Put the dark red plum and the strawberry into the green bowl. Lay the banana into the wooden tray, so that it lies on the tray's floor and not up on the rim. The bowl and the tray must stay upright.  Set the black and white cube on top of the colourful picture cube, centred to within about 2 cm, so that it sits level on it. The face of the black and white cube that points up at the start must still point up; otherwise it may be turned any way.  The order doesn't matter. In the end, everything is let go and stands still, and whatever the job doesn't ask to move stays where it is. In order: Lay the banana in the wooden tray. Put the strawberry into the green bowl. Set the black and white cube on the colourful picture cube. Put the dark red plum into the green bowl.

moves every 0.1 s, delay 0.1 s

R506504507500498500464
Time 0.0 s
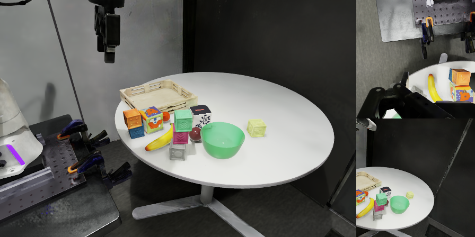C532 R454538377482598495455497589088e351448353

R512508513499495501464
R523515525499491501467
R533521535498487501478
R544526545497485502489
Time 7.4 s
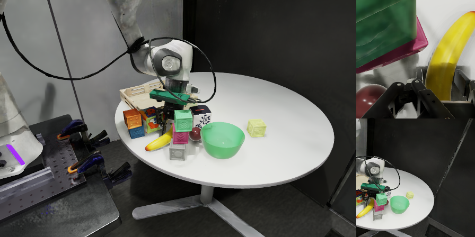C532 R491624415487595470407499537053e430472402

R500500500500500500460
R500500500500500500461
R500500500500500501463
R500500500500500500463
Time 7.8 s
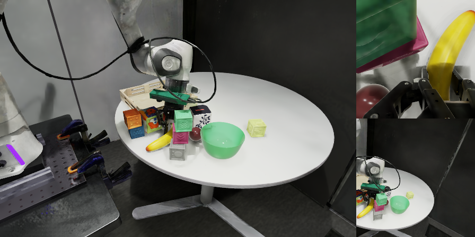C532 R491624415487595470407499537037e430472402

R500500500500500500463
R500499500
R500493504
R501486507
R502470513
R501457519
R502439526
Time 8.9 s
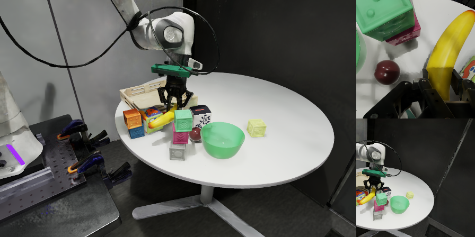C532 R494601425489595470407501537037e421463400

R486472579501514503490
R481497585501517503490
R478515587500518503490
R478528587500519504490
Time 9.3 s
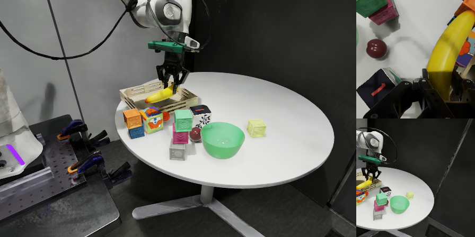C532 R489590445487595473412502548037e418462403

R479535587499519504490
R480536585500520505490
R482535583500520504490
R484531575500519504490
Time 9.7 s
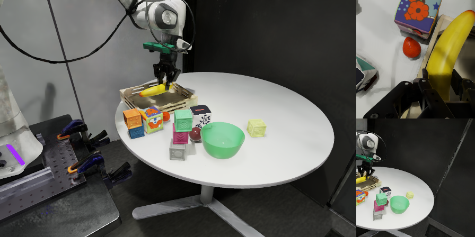C532 R482596466483595475420502561037e420469412

R486527568500519504490
R488522557500516504490
R490519548500513504490
R494513534500509505490
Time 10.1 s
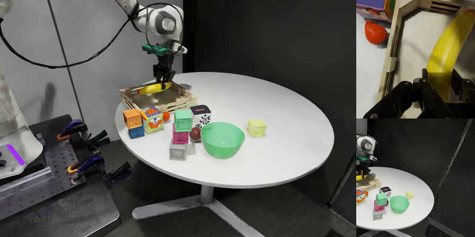C532 R477604485479595479433502574037e422480421

R496509522501506505490
R497506515501504505490
R497505510501503504490
R496504509501502504490
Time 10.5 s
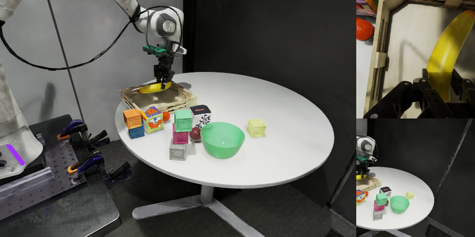C532 R477606490478595480436502577037e423484424

R496504508501502505490
R498504508501502504490
R500503507
R501502504
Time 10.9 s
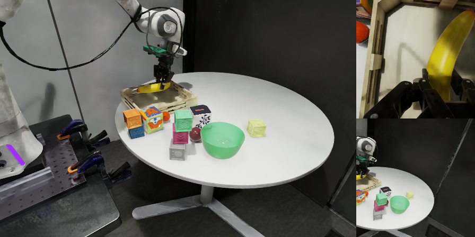C532 R476606491475595480438500578037e423486424

R500500502
hold
R499498500
R499498499
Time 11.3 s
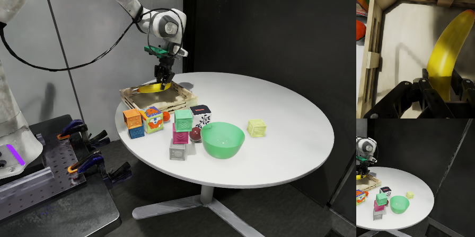C532 R476607493474595481439499579037e424488425

R499498499
R499499498
R499499498
R499499498
R499499498
R499499498
R499499498
R499499498
R499499498
R499499498
R499499498
R499499498
R499499499
R500499499
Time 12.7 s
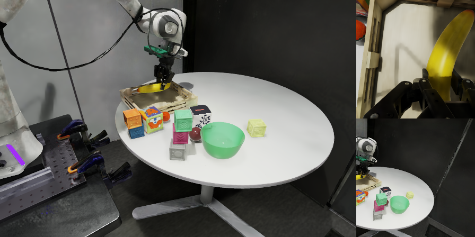C532 R476607493473595481438498579037e424488425

hold
hold
hold
hold
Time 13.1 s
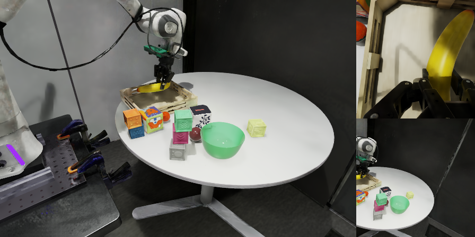C532 R476607492473594481438498579037e424487425

hold
R501509501
R501518501
R501530501
R503541503
R504544504
R505543505
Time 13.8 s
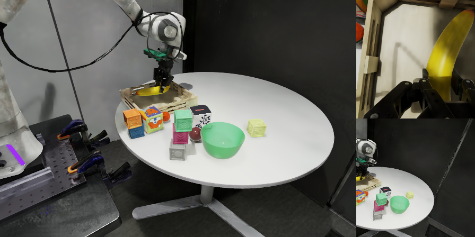C532 R474612491473594480438499579037e425489425

R506535507
R507527508
R508517510
R508511511
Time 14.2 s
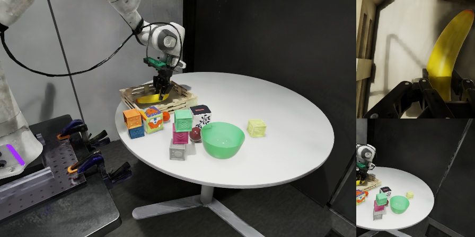C532 R474620490472594480438499579037e426493427

R509508511
R508508511
R508508510
R507509509
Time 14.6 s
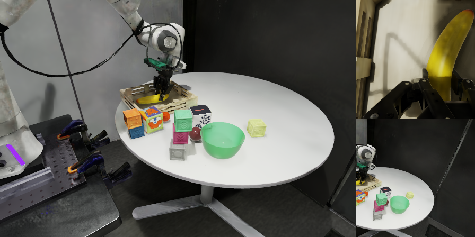C532 R474621490473594480438499579037e426494427

R506509508
R505507506
R503504504
R501501503
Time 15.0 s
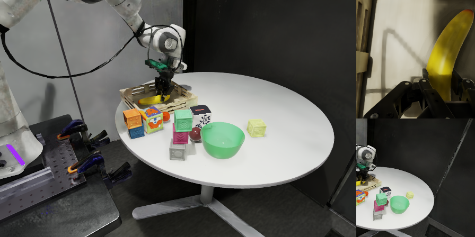C532 R476623492474595481438499579036e427496427

hold
hold
hold
R498500499
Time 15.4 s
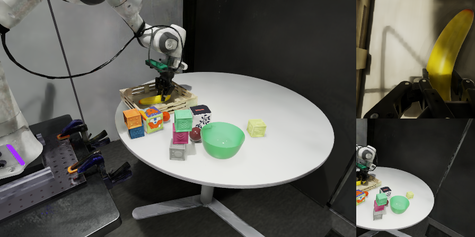C532 R476623493474595481438498579036e427497428

R498500499
R499500499
R499500499
R499500499
R499500499
R499500499
R499500499
R499500499
R499500499
R499500498
R499500498
R499499498499500500516
R499499498499500500516
R499499498499500500516
R499499498499500500509
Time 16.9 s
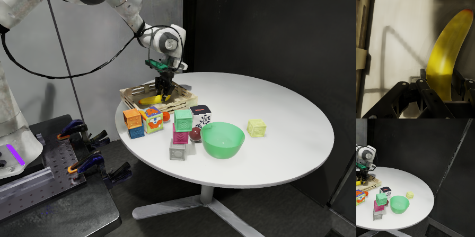C532 R476623493474595481438498579047e427497428

R500489498
R500480497
R502465490501497500500
R504452483503494499500
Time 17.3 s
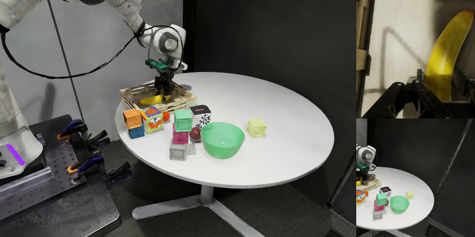C532 R476623493474595481438498579052e427497428

R508446464506489499500
R511446446507485499500
R514457430509481498500
R515469422511479497500
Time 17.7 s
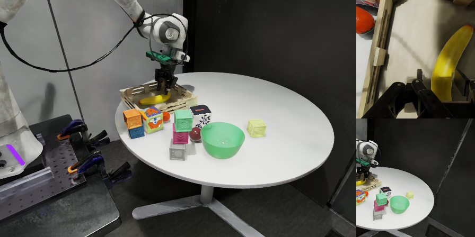C532 R479610486475595484431494572052e426485422

R513482421512478497500
R509489423513477497500
R507493433512477496500
R505494442512478496500
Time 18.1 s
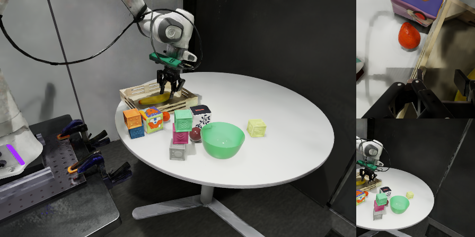C532 R486606465477597490418486555052e426473409

R504493455510481496500
R503492464509484496500
R501492478506489496500
R500492489504494496500
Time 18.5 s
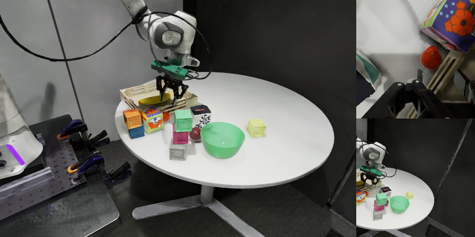C532 R488606451479598495410482539052e426467401

R499492497503497497500
R500493501502498497500
R501493501502498497500
R502494500502498497500
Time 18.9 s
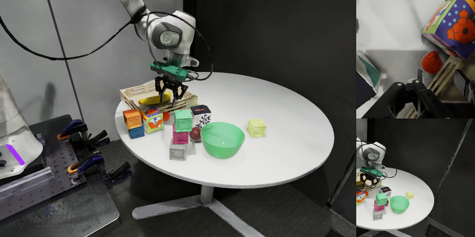C532 R487606449479598496409482536052e425466399

R502494498501499497500
R501495497
R501497498
hold
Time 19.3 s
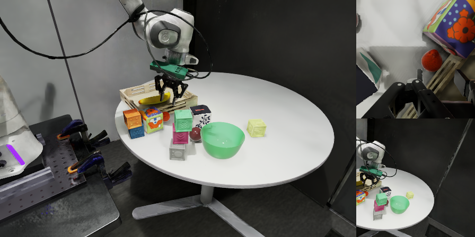C532 R487604449482598498408484535052e424464398

hold
R501502500
R501502500
R501502500
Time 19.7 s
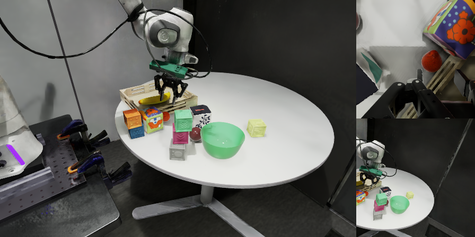C532 R487604449482598497407484534052e423464398

R501502501
R501502501
R501502501
R501502501
R501502501
R501502501
R501502501
R501502501
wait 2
R502500501
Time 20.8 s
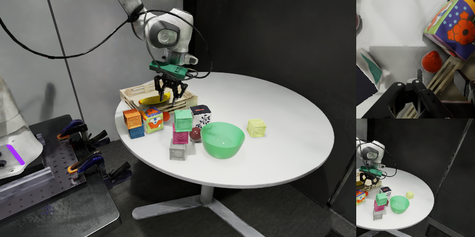C532 R487605449482598497407484535052e424464398

R502499501
R502499501
R501502501
R501505502
R500509502500499501500
R500511502
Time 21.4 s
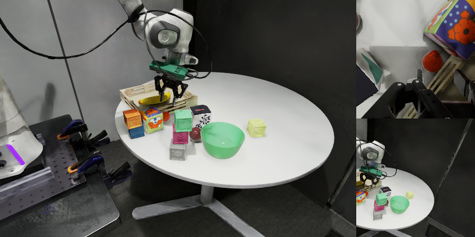C532 R487605449482598497408485535052e424464398

R500511502
R501511502
R501511502499499501500
R501508502
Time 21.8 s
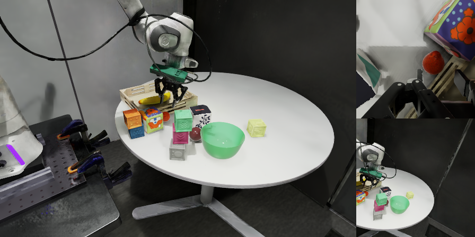C532 R487608449482598497408484535052e425466399

R500508502
R499508501
R499508501499498501500
R499509501
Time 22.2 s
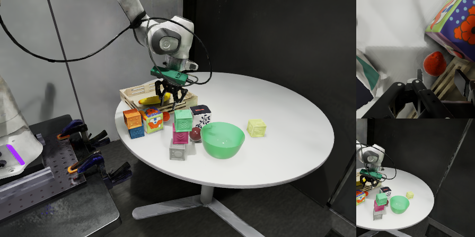C532 R487610449481598496408484534052e427467400

R499510501
R498511501
R498511501499498500500
R498511501
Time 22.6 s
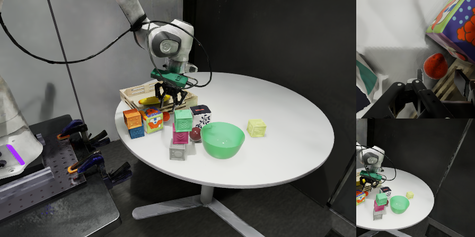C532 R487613449481598496407483534052e428469401

R499510501
R499510501499498501500
R499508501
R499508501
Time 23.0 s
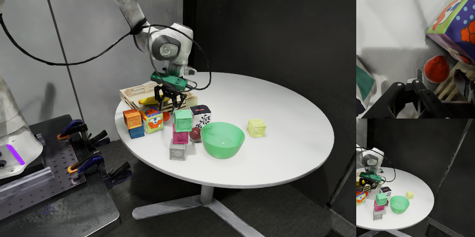C532 R486616449480598495407483533052e429471402

R499508501
R498509500499498501500
R498509500498497501500
R498510500498497501500
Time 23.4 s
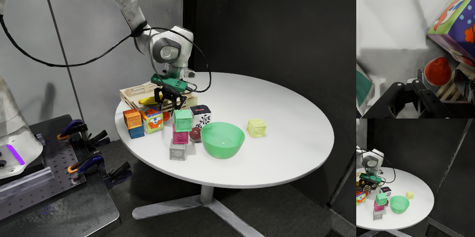C532 R486619449479598494407482532052e430472402

R498510500498497501500
R498509500
R499509499498498501500
R499509499498498501500
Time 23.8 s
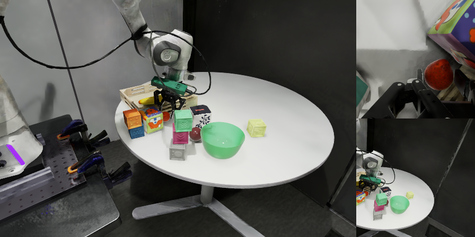C532 R485622449479597492407482531052e431474403

R499508499498498501500
R499506499
R500503499
hold
